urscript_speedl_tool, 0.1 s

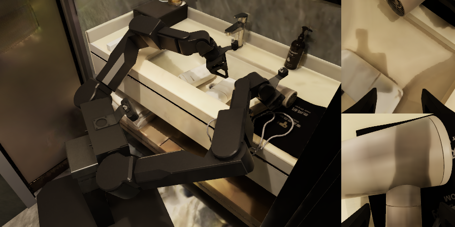R 387 720 778, 59 74 33, 49 0 -87, 69. L 218 675 894, 61 79 -5, -9 1 -100, 46. Base. Camera 760, 0 71 70, 100 0 0

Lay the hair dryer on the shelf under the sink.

speedl(in_tool([0.000, 0.000, 0.000, 0.00, 0.00, 0.00]), a=5) # right
rq_move(85) # right
speedl(in_tool([0.000, 0.000, 0.000, 0.00, 0.00, 0.00]), a=5) # left
rq_move(136) # left
set_base([0.000, 0.000, 0.00])
